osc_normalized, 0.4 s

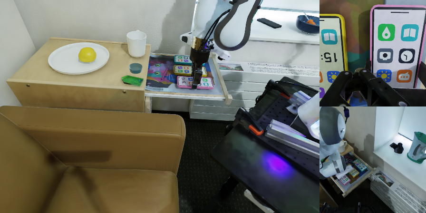R 439 53 -13, -4 0 -100, -67 74 3, 73. Camera 99 624 490, 47 -51 -72, -69 -72 6

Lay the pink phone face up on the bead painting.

[0.001, 0.000, -0.020, 0.001, 0.004, 0.000, 0.26]
